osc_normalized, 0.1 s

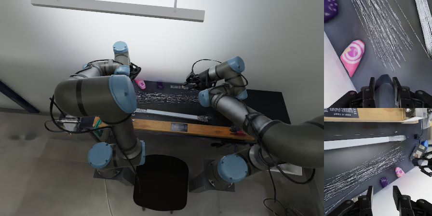R 440 -93 209, 11 63 -77, 14 76 64, 39. L 510 283 91, 0 0 -100, -92 40 0, 36. Camera -176 13 1028, 48 3 -87, 9 -100 2

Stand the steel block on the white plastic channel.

[0.000, 0.000, 0.000, 0.000, 0.000, 0.000, 0.11, -0.052, -0.130, -0.007, 0.000, -0.001, 0.041, 1.00]
